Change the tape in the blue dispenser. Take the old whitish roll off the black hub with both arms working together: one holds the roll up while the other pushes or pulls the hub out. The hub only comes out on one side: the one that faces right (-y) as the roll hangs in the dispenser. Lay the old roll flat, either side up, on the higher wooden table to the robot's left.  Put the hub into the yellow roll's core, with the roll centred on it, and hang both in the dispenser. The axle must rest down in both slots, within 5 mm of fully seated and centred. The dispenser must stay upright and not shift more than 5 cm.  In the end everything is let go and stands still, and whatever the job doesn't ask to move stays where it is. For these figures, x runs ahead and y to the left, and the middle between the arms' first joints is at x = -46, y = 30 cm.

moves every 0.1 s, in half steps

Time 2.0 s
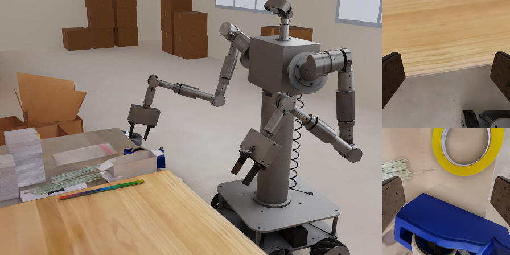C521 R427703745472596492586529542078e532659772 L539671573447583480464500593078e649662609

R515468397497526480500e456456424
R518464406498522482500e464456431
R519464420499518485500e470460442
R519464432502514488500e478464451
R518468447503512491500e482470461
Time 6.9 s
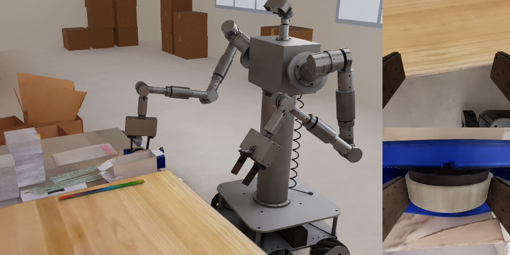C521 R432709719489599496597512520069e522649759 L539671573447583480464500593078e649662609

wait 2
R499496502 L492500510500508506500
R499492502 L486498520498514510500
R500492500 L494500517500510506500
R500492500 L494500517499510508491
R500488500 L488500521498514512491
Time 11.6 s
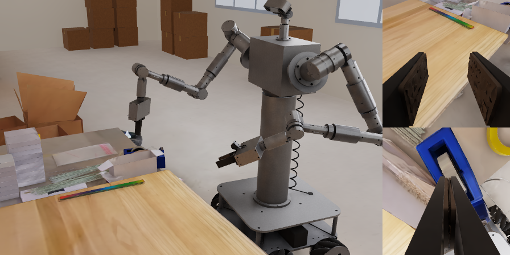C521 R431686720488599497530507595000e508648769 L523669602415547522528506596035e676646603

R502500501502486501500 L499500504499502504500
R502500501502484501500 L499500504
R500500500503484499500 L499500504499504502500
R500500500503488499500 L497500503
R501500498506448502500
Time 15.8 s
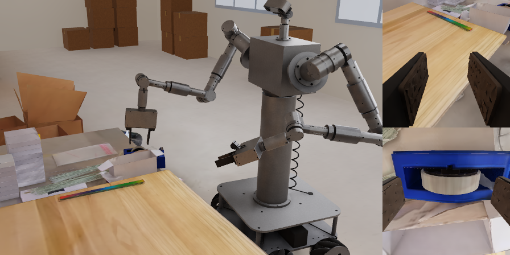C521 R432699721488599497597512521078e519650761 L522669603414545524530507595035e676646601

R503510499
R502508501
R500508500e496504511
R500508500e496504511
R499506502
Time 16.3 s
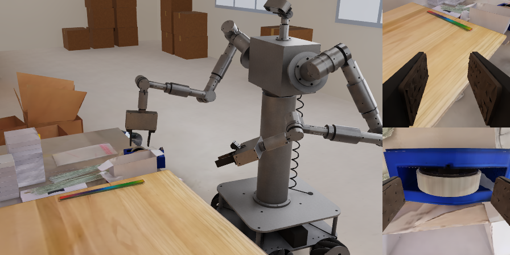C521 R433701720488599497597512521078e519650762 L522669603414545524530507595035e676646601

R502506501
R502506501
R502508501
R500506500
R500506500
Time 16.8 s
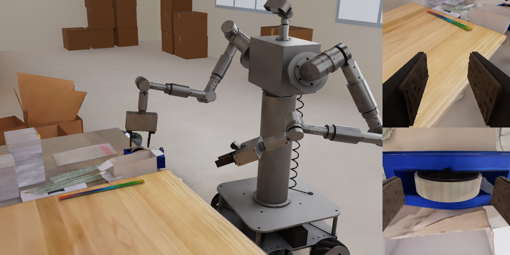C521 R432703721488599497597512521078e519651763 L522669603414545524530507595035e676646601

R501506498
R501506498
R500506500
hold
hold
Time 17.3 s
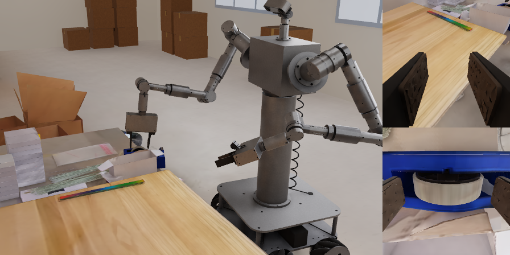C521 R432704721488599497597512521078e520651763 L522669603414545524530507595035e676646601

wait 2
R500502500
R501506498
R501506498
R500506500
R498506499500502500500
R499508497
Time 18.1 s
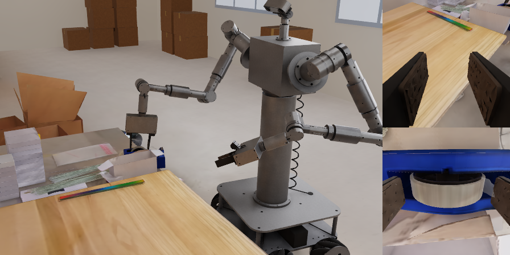C521 R432706721488599497597512520078e520651763 L522669603414545524530507595035e676646601

R501508498
R501506498
R499506497
R499506497
R500506500
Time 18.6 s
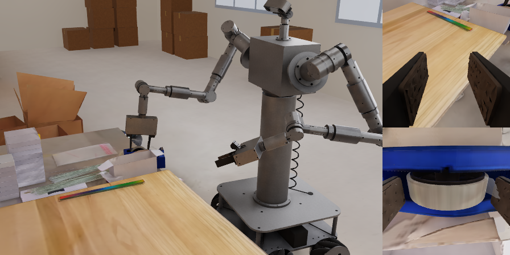C521 R432707720488599497597512520078e520651763 L522669603414545524530507595035e676646601

hold
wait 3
R500502500
R498504499
R498506499
R498506499
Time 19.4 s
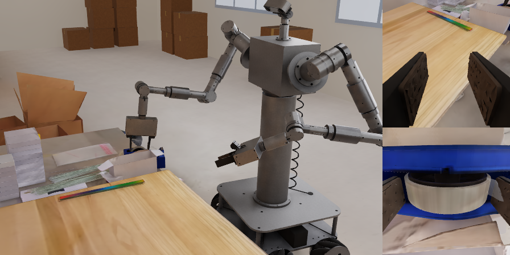C521 R432709720488599497597512520078e520651763 L522669603414545524530507595035e676646601

R500506500
R500506500
R498508499
R498506499
R497504501
R497504501
R498504499
R498504499
R498504499
R497504501
R497504501
R497504501
R498504499
R498504499
R498504499
R498504499
R498504499
R499502502500502500500
R499498504
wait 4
R499498502
R501494503
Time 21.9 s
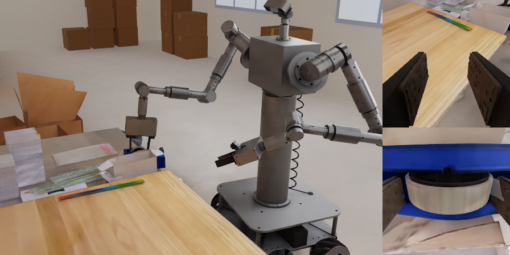C521 R432709720488599497597512520078e520651763 L522669603414545524530507595035e676646601

R501496503
hold
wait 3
R499502502500498500500
hold
hold
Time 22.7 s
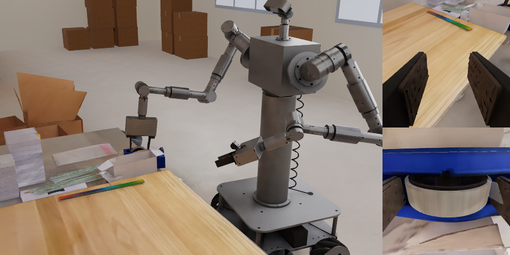C521 R432709720488599497597512520078e520651763 L522669603414545524530507595035e676646601

hold
hold
R500502500
R500504500
R499506502
R500508500
R500504500
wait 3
R498502499
R499504497
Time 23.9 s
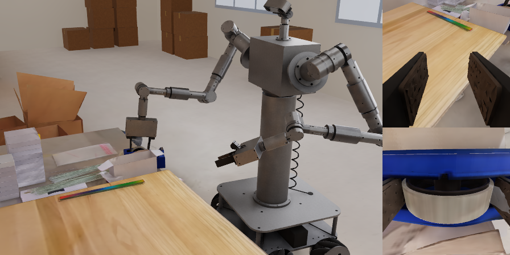C521 R432710721489599497597512520078e520651764 L522669603414545524530507595035e676646601

hold
hold
R500500500500500500491
R500500500500500500491
R500500500500500500482
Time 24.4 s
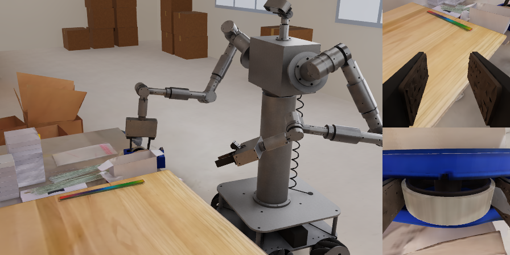C521 R432710721489599497597512520077e520651764 L522669603414545524530507595035e676646601

R500500500500500500491
R500500500500500500491
R500500500500500500491
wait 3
R500494500
R500490500
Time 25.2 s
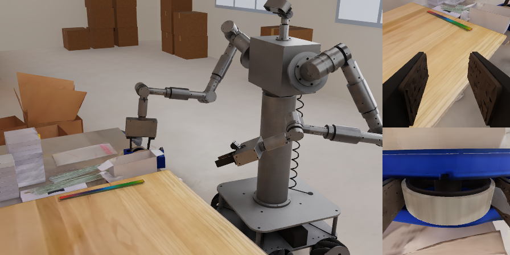C521 R432710721488599497597512520077e520651764 L522669603414545524530507595035e676646601

R500488500
R500486500
R500484500
R500484500
R500482500
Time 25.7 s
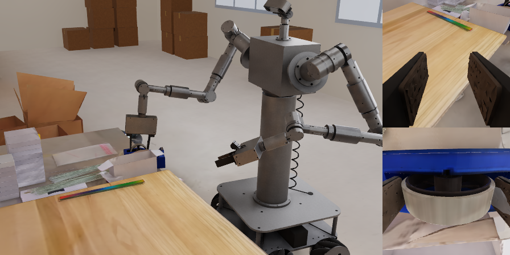C521 R432706721489599497597512520077e519651763 L522669603414545524530507595035e676646601

R500480500
R500478500
R498474499
R498482499
R500484500
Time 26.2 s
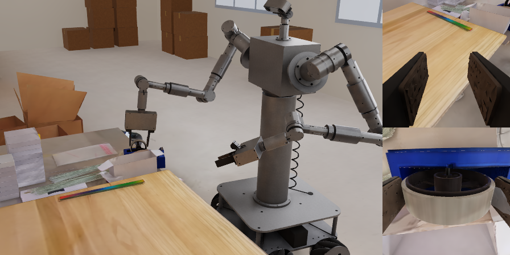C521 R432701720489599497597512520077e518650762 L522669603414545524530507595035e676646601

R500480500
R500478500
R500480500
R500482500
R498488499
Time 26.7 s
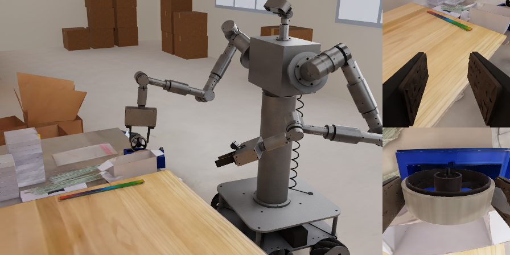C521 R432696720489599497597512520077e517649762 L522669603414545524530507595035e676646601

R498490499
R500488500
R500488500
R500488500
R499490502
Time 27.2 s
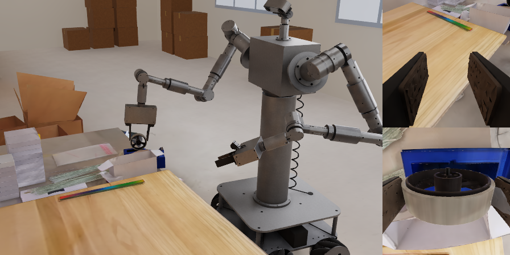C521 R432693720489599497597512520077e517649761 L522669603414545524530507595035e676646601

R499490502
R500492500
R500492500
R500494500
R500494500
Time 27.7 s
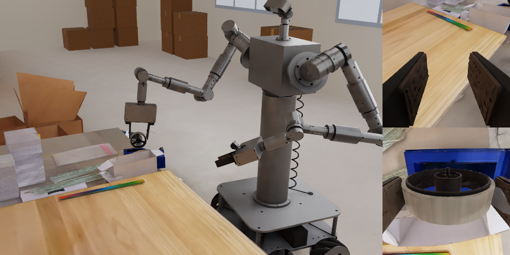C521 R432691720489599497597512520077e516648761 L522669603414545524530507595035e676646601

R500494500
R500494500
R500496500
R500496500
R500494500
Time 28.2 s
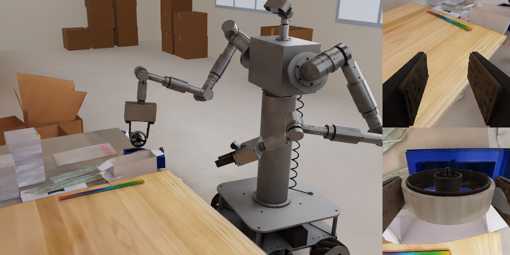C521 R432690720489599497597512520077e516648761 L522669603414545524530507595035e676646601

R500494500
R499496502
R499496502
R498494499
R500494500
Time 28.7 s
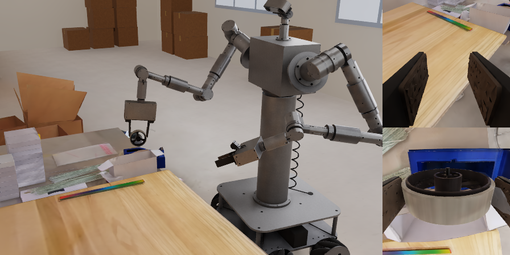C521 R432689720489599497597512520077e515648761 L522669603414545524530507595035e676646601

hold
R500498500506454502490
R500500500510410502490
R497500501512400502490
R499500502512398502490
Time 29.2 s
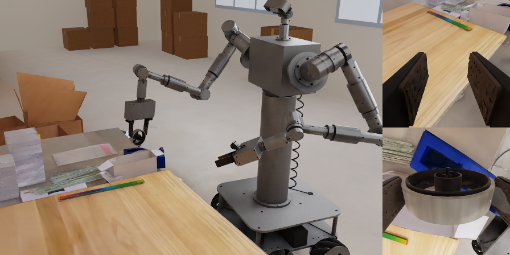C521 R432688720488599496566511575077e511649766 L522669603414545524530507595035e676646601

R499500502512398502490
R499500504513400505490
R497500503513400505490
R499502502512398502490
R499500504512398502490
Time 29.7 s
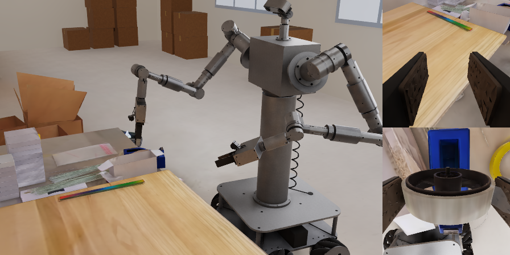C521 R432688720488599496473501596077e504649776 L522669603414545524530507595035e676646601

R499500504514398503490
R497500501514400503490
R497500501512400502490
R497498501506444502490
R499498504502488501490
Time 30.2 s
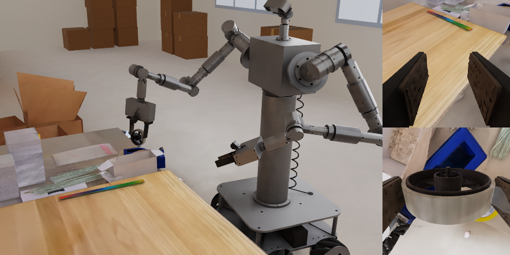C521 R432688721489599497416492553077e498647784 L522669603414545524530507595035e676646601

hold
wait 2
R501498498500498504490e503502503
R504492495502486511490e507508509
R514484490505470521490e514516520
R528478483509458529490e521522529
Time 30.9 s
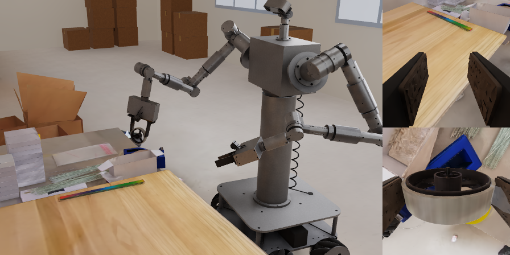C521 R434685719478597497410481539077e500650787 L522669603414545524530507595035e676646601

R546474474509448533490e525526535
R566470465508442535490e530528541
R587470460510438536490e533528544
R603472459509436533490e533526544
R610476462507440528490e532522542
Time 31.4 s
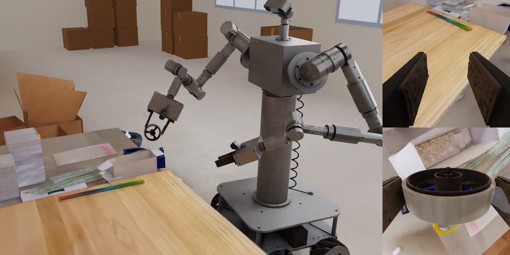C521 R455677709453587485414451486077e507656797 L522669603414545524530507595035e676646601

R607480471506448524490e527518538
R589486480504460518490e521514529
R555492489502476511490e515508518
R523496496500492504490e506504507
R505498498
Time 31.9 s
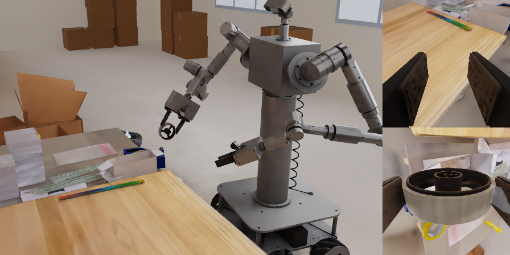C521 R470675705449582475426443464077e511659802 L522669603414545524530507595035e676646601

hold
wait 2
L495498509501502503500e497502497
L476492530504506508500e485508484
L452484559507510511500e466516466
L432476590511516517500e447524448
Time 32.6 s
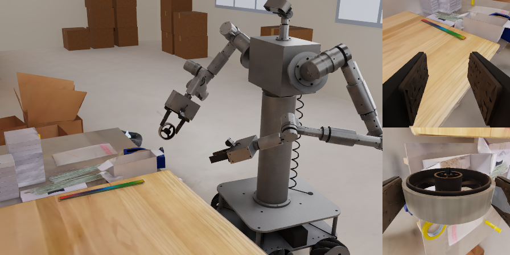C521 R470675705449582475426443464077e511659802 L515667612413539530535505594035e671648596

L423470616511522521500e430526436
L424468636513524524500e414526428
L431468652513528524500e399520422
L444474658513532522500e384514416
L457484657511532521500e371504416
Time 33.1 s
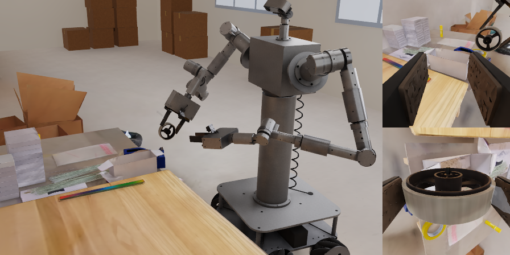C521 R470674705449582475426443464077e511659802 L498660649418516555556503583035e646652577

L472496645508530520500e365490420
L486510625504530518500e361478425
L493524600501530520500e363466432
L493532572498526518500e365454439
L489538541495522513500e372444448
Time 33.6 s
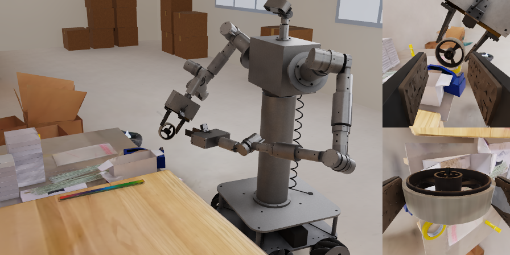C521 R470674705449582475426443464077e511659802 L495666676433502574574510567035e612645559

L485538512495520513500e386438458
L481534489493516514500e398436464
L477526475491514514500e414438472
L475518465493510512500e429442478
L475512463494508511500e444450485
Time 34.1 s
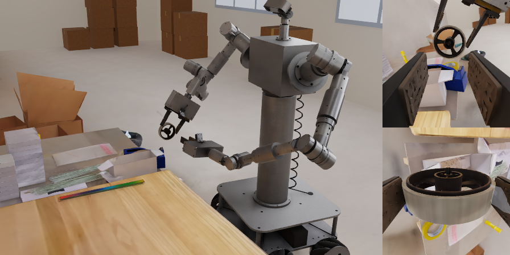C521 R470674705449582475426443464077e511659802 L490674671443500582580522556035e590631551

L480506469495506509500e461462490
L488502481496502505500e479478494
L496500494e492492497
hold
hold
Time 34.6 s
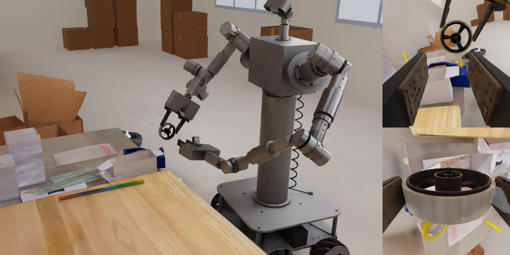C521 R470674705449582475426443464077e511659802 L487675668444500583580525555035e583626551

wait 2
L490504515498502506500e481500512
L467514556490508515500e435502542
L445518601483514528500e392500577
L436508628480518537500e374490603
L442496623478518537500e387480603
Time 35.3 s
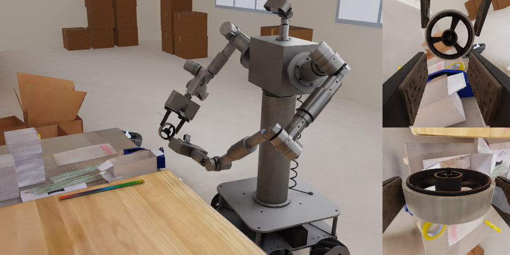C521 R470674705449582475426443464077e511659802 L476679687452500588577549542035e565625565

L462490586484512526500e426480573
L484492537496506511500e469490531
L497496509
hold
hold
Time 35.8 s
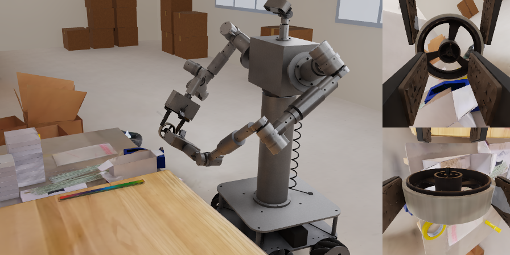C521 R470674705449582475426443464077e511659802 L472677696456500590574557536035e556623574

hold
L495500513e497504508
L489498536e490508526
L488498543e487508529
L495496524e494504515
L500498506
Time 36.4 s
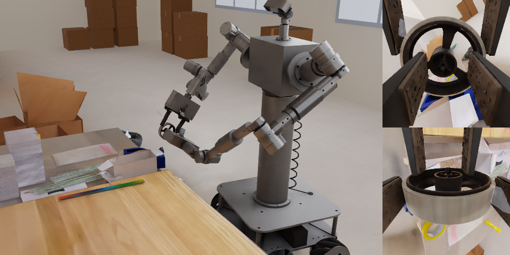C521 R470674705449582475426443464077e511659802 L471677702456500590574557536035e555625578

hold
hold
hold
L497500501
L493498502
L494498500
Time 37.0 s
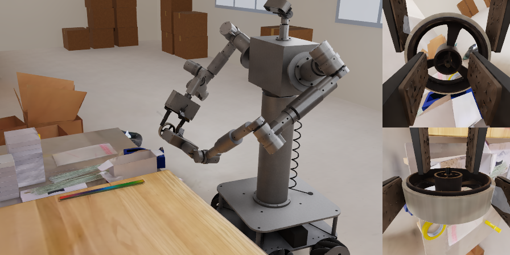C521 R470674705449582475426443464077e511659802 L470677701456500590574557536035e555625578

L495500502
L498500506
L498500506
L497500503
L497500503
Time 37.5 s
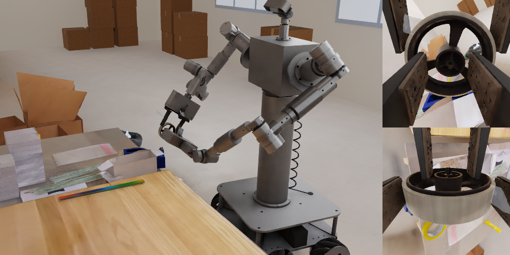C521 R470674705449582475426443464077e511659802 L469677702456500590574557536035e554625579

L498500506
L498500506
L497500503
L497498503
L498500506
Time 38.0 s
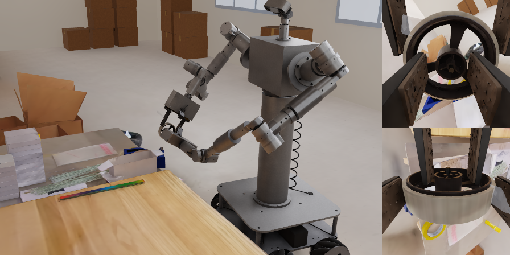C521 R470674705449582475426443464077e511659802 L469677703456500590574557536035e554625580

L498500506
L498500506
hold
hold
hold
hold
